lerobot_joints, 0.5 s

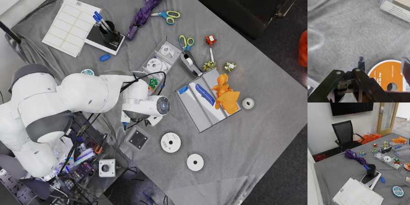R joints -6 18 -17 -138 31 129 0, 382 -102 82, -19 43 -88, 79 61 12, 54. Camera 264 -367 1351, 17 16 -97, 70 -72 0
{"j1.pos": -6.3, "j2.pos": 17.7, "j3.pos": -16.9, "j4.pos": -137.7, "j5.pos": 30.9, "j6.pos": 129.4, "j7.pos": 0.2, "grip.pos": 61}

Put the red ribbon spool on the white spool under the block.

{"j1.pos": -9.8, "j2.pos": 28.9, "j3.pos": -16.4, "j4.pos": -126.4, "j5.pos": 34.2, "j6.pos": 121.1, "j7.pos": 4.5, "grip.pos": 61}
